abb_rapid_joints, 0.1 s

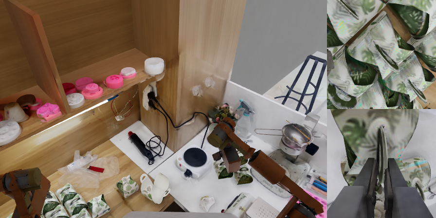R joints -2 82 -127 80 18 -113 127, 649 -226 120, 21 -16 -96, 96 21 17, 4. L joints 7 96 -105 -116 25 138 -77, 432 453 110, 24 2 -97, 97 -2 24, 84. Camera 5 18 944, 77 2 -64, 2 -100 0
T_ROB_R: MoveAbsJ [-2.1,81.9,-126.6,79.9,17.9,-112.5,127.5], vmax, fine, tool0;
T_ROB_R: g_MoveTo 3.8;
T_ROB_L: MoveAbsJ [7.2,96.3,-105.1,-115.7,24.9,138.4,-76.7], vmax, fine, tool0;
T_ROB_L: g_MoveTo 83.6;

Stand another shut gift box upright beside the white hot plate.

T_ROB_R: MoveAbsJ [-4.1,81.9,-126.0,78.7,16.1,-110.3,126.2], vmax, fine, tool0;
T_ROB_R: g_MoveTo 0.8;
